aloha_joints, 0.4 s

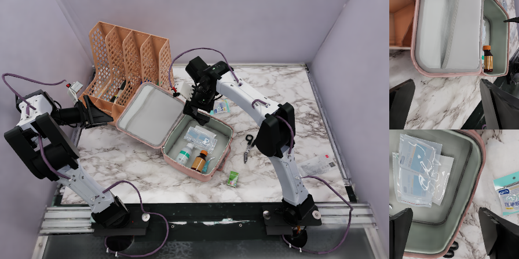R joints 39 133 130 -71 -10 -37, 371 6 126, 8 30 -95, 97 -23 1, 78. L joints 36 110 84 -74 66 43, 326 367 165, 46 -78 -42, -28 -58 77, 79. Camera -114 44 854, 49 -1 -87, -1 -100 0
[0.621, 1.913, 1.464, -1.288, 1.149, 0.758, 0.89, 0.685, 2.321, 2.262, -1.243, -0.166, -0.648, 0.88]

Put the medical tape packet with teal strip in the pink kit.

[0.621, 1.913, 1.464, -1.288, 1.149, 0.758, 0.89, 0.393, 2.458, 2.441, -1.282, -0.447, -1.363, 0.99]
